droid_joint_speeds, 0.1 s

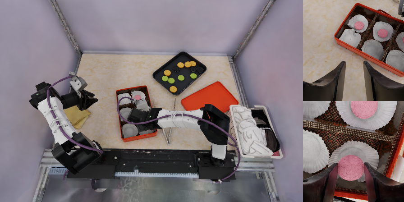R joints 72 111 77 -35 23 44, 172 74 60, 45 19 -87, 39 -92 0, 43. L joints 39 68 65 -81 68 84, 236 313 253, 62 -69 -39, -75 -67 -1, 29. Camera -149 42 932, 48 0 -88, 2 -100 1

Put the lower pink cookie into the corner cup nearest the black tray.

[-0.01, 0.06, -0.02, 0.08, -0.03, -0.02, 0.61, 0.00, 0.00, 0.00, 0.00, 0.00, 0.00, 0.64]
